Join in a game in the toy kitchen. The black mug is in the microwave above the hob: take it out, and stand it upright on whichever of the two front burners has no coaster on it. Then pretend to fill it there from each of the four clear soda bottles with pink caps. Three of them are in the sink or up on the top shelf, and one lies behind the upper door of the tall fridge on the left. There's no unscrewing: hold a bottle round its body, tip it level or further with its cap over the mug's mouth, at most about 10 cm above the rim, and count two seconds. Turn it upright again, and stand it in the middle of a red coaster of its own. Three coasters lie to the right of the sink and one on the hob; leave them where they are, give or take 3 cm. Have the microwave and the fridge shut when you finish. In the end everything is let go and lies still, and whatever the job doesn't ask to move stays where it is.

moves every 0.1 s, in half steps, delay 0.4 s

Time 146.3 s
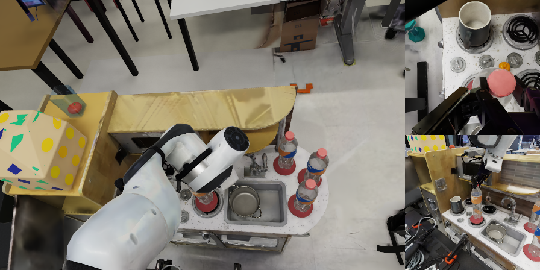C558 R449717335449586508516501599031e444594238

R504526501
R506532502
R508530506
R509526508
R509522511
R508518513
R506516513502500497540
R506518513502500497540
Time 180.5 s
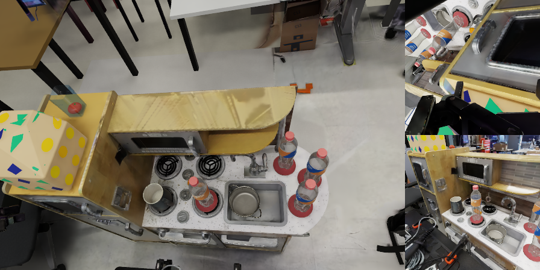C558 R337671303564568537424548543085e390595214

hold
hold
hold
hold
hold
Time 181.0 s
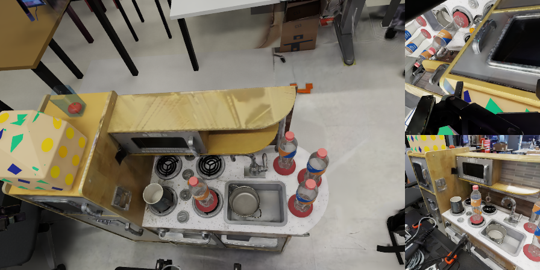C558 R337671303564568537424549543085e390595214

hold
hold
hold
hold
hold
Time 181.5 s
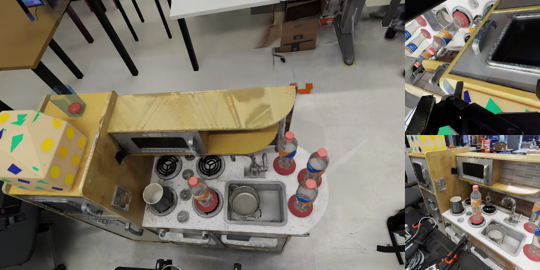C558 R337671303564568537424549543085e390595214

hold
hold
hold
hold
hold
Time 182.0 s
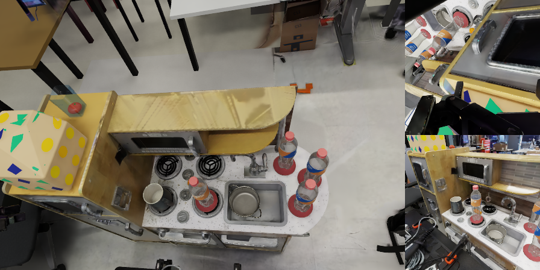C558 R337671303564568537424549543085e390595214

done
